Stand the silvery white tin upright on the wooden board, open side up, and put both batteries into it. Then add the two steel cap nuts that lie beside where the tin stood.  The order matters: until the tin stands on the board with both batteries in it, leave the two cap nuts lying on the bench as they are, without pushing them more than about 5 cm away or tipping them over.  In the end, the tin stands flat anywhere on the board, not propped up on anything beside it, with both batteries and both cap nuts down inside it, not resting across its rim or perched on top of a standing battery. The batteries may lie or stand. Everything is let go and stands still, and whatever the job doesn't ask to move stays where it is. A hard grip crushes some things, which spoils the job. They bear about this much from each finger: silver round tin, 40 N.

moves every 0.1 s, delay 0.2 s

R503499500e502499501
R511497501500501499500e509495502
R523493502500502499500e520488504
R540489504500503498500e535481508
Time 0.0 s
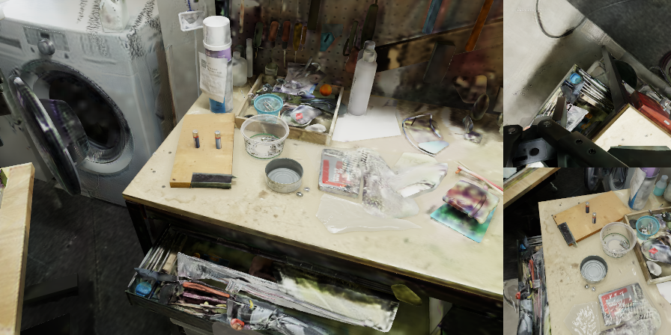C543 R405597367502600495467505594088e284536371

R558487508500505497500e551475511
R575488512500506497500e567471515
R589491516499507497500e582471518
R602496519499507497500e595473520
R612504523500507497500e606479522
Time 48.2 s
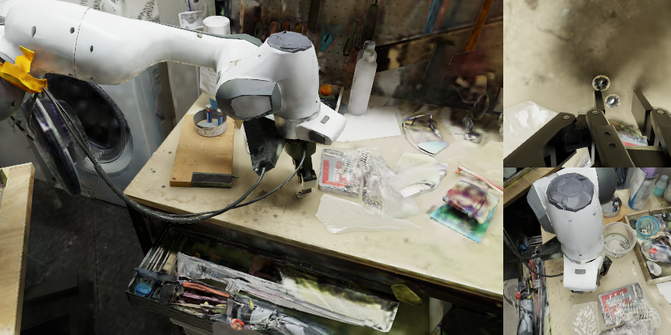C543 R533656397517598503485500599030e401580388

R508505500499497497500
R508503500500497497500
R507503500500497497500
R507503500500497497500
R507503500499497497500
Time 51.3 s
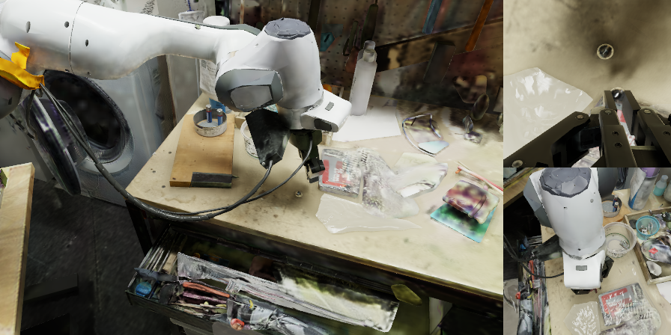C543 R536647397523597504478501598013e400577388

R441473529499485504490
R439480532499485503490
R439484532498485502490
R440486530498485501490
R440487528498485501490
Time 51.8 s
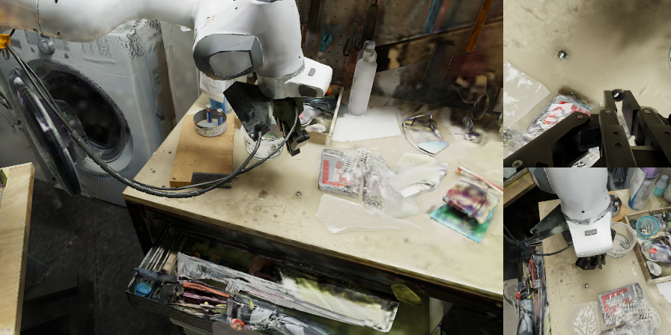C543 R524637408520598509461499592013e392562389

R441486527498485501490
R441486526498485500490
R443485526498485500490
R443485526498485499490
R444485526498485499490
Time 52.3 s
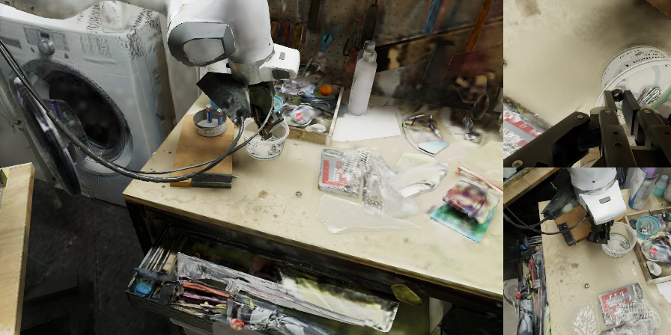C543 R509637421516598512444499583013e383551392

R444485526498485499490
R445486525499485499490
R446486525499485499490
R447486524499486499490
R459486514499490499490
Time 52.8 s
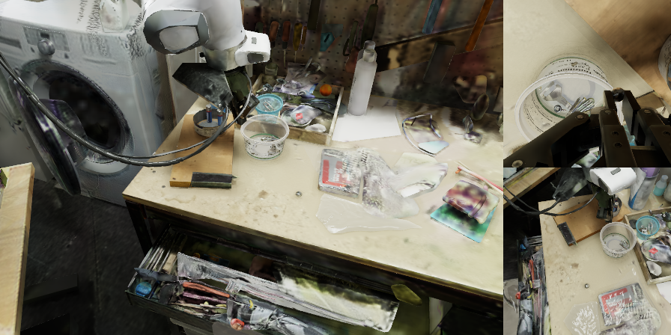C543 R495637434513598515429499570013e374543393

R462486513499493499490
R465487511499495498490
R466487511500496498490
R468487510500496498490
R471487507500497499490
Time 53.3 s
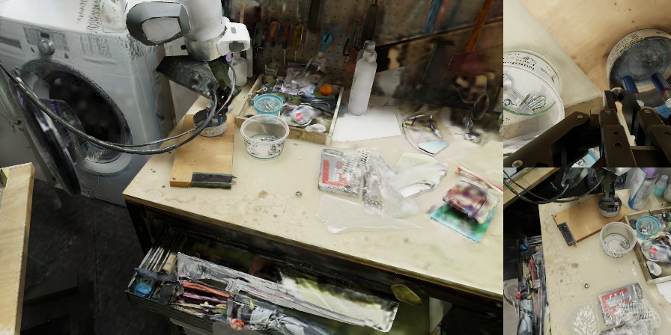C543 R484636443511598516421499561013e368539394

R476487503
R480490500
R483492499
R484494499
R484495499
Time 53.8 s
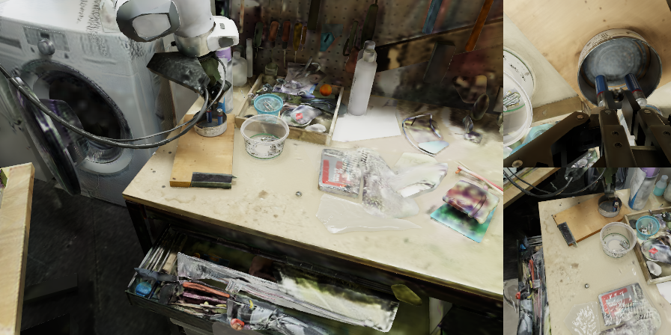C543 R478636447511598517418499558013e365537395

R484496499
R485494499
R486492498
R488489497
R489488496
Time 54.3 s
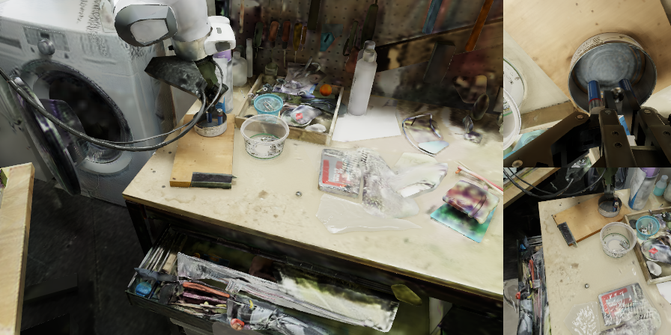C543 R476639448510598517418499557013e365537395

R490487496
R490487496
R490487496
R492489496
R495493497
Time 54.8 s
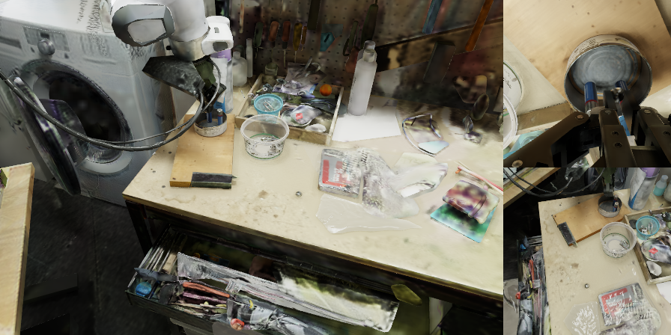C543 R475639448511598517418499557013e363536395

R499498498
R501502499
R503503501
R504503501
R504502502
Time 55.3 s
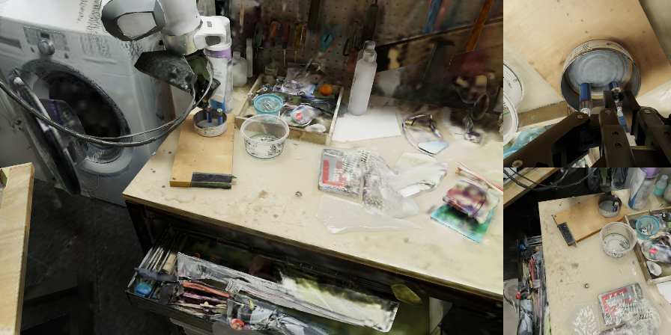C543 R472636447512598517418500558013e360534394

R504502502
R504502502
R504502502
R504501502
R504501502
R503500501
